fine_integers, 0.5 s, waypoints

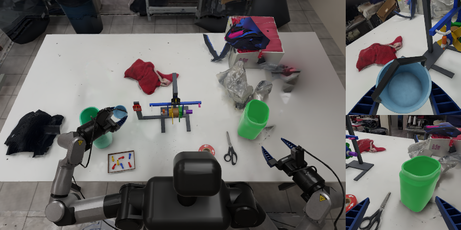R 244 -418 245, 90 35 -28, 37 -93 2, 102. L 427 311 247, 73 -58 -36, -67 -71 -21, 64. Camera -125 43 1157, 51 0 -86, -1 -100 -1
24406,-41824,24476,-23156,-4620,-17440,10220,42748,31074,24733,21578,-10431,16101,6402

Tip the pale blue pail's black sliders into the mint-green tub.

24406,-41824,24476,-23156,-4620,-17440,10220,41162,25531,24379,22257,-10168,15498,5025
